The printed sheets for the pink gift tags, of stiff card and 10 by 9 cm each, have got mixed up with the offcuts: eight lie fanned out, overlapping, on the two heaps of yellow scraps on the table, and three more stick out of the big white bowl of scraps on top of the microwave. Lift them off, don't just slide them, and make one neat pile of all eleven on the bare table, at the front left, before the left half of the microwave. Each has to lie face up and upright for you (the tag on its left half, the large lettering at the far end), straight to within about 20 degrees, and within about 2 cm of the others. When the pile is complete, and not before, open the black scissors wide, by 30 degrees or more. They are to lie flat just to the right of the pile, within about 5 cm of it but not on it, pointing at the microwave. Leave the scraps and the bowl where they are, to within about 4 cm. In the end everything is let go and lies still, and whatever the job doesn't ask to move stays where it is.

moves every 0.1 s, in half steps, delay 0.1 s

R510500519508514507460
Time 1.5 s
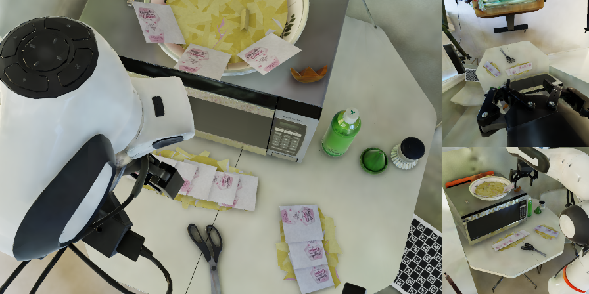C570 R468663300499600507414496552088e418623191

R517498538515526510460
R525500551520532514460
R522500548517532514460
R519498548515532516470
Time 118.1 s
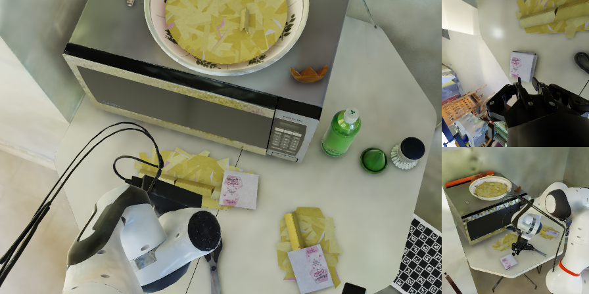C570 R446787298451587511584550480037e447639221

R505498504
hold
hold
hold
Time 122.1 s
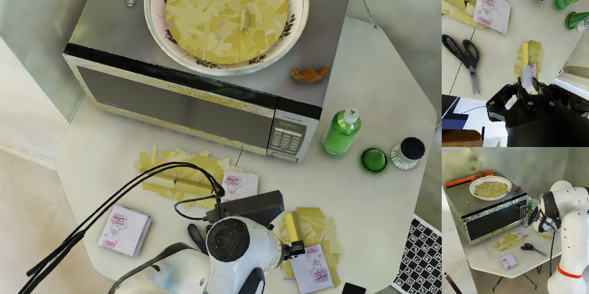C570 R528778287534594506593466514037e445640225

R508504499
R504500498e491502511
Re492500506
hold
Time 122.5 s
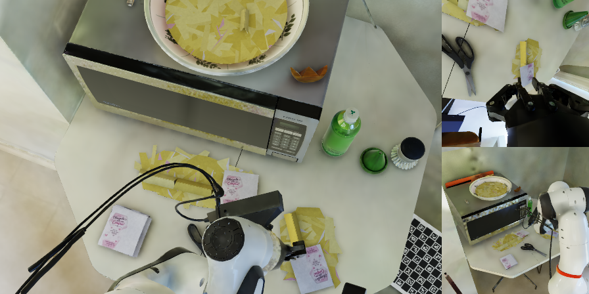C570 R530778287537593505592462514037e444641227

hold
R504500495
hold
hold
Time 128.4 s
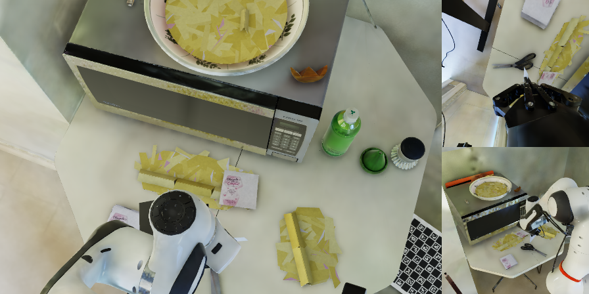C570 R488769294510599505490496599002e436631212

R444496504498462514498
R442496506500464516498
R445498506501464514498
R445498503504462514498
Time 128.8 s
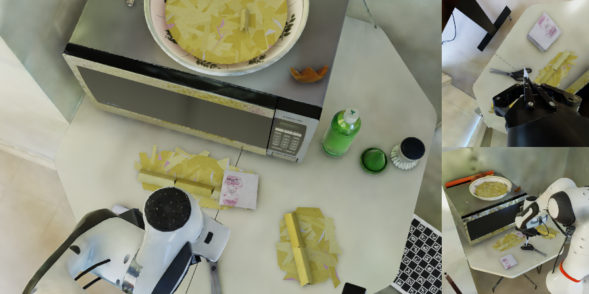C570 R476769295499600505464495593002e435630211

R444498504505462515498
R444498504506464518498
R445498506506464518498
R445500506508464518498
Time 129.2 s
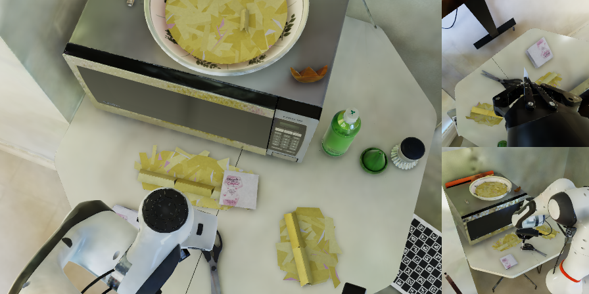C570 R465769296487599506440488579002e433629210

R445500508510466516498
R447504507511466518498
R447506507513464519498
R448508508516466519498
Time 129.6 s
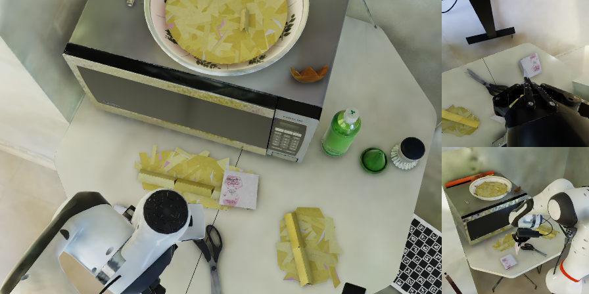C570 R453770297474596507424475560002e433629211

R448508508514466517498
R447510510517466517498
R448514508518468518498
R461524506520470520498
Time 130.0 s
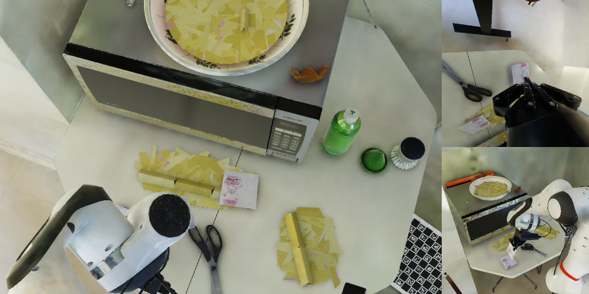C570 R443772298461592508416461536002e436631213

R466534505518470518498
R484542507512482510498
R496546507505496504498
R502534504
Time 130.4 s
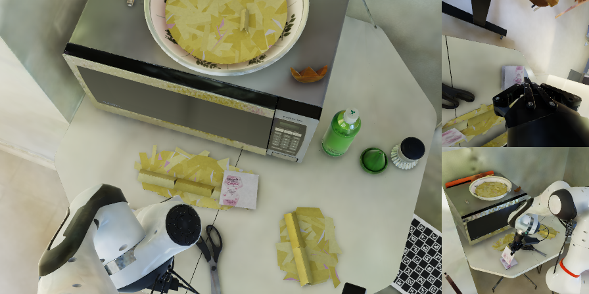C570 R437779298451586510416450518002e443635216

R500524503e506510518
R507512504501498498514e501506511
R511512502503500500511
R521520500502500501519
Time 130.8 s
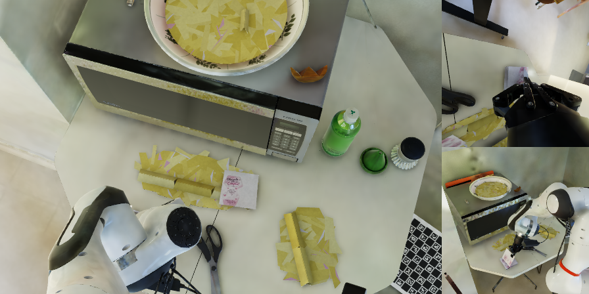C570 R438784298451587509415450518008e446638220

R527530497502500501510
R516538500502500501517
R505540504502500501509
R497540503500498500513
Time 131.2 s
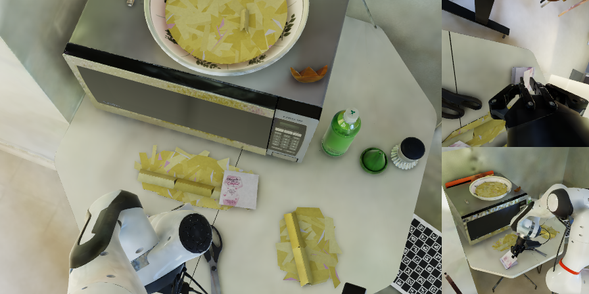C570 R442790297451586510416450519028e451641222

R500540506501498498505
R511518502
R524498500
R528454498
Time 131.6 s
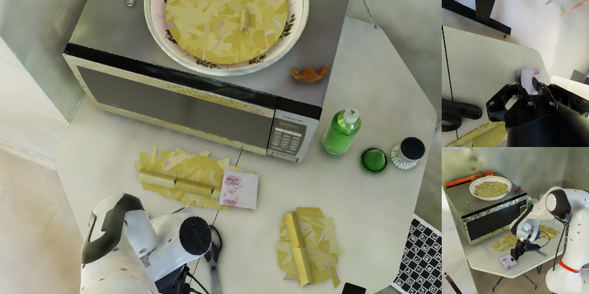C570 R443797297451587510415450518037e454645224

R521424497
R508442497
R498480499
R496512499
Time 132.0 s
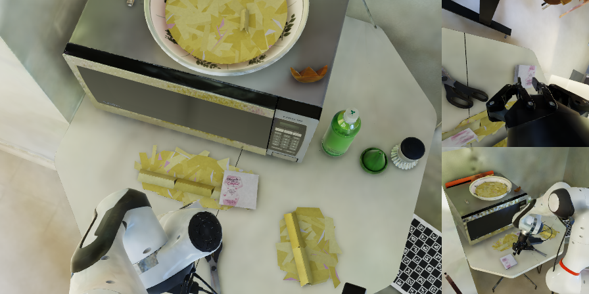C570 R446786297451587509415450518037e449639219

R500506503
R502494504
R500496503
hold
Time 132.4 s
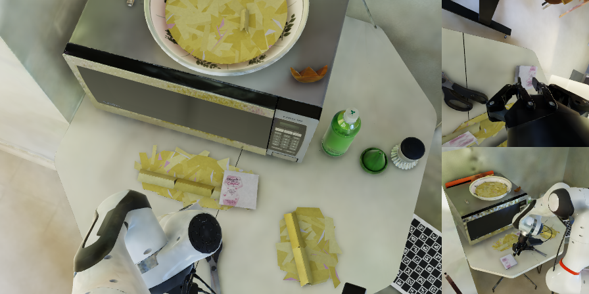C570 R446787297451587510415450518037e450640220

hold
hold
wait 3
R507486504495516496500
R516472506492530491500
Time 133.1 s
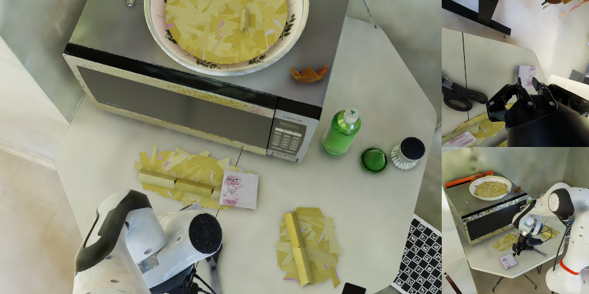C570 R447787297451587511416450520037e450639219

R526466507492536488500
R527472505492536488500
R536486507494536492500
R539488507494536492500
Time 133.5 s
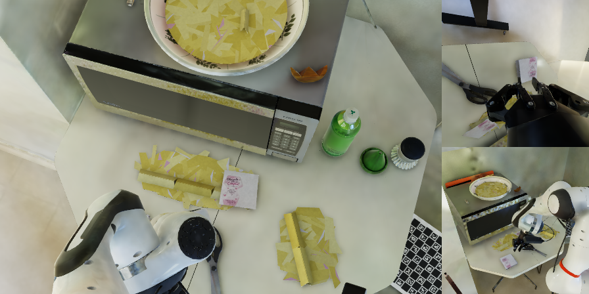C570 R452781299461590517421457543037e444635217

R539488510495538490500
R536488510495538490500
R535492509498536493500
R540492508500536494500
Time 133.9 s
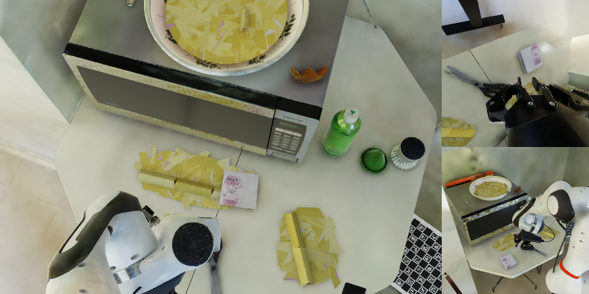C570 R460779302471593524434463565037e441634216

R542492510500538494500
R538492511500538494500
R535494511501538496500
R539496510501538496500
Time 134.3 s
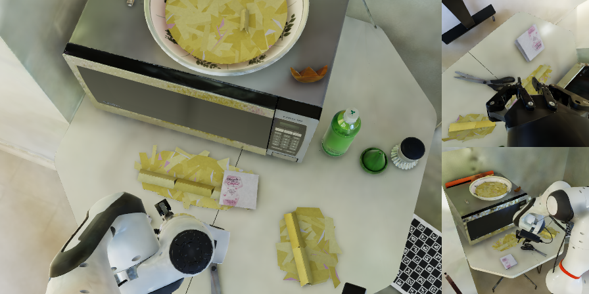C570 R469778304482594530453465581037e441634216

R542496510503538497500
R539498513505536497500
R539498513507536498500
R539500513507538498500
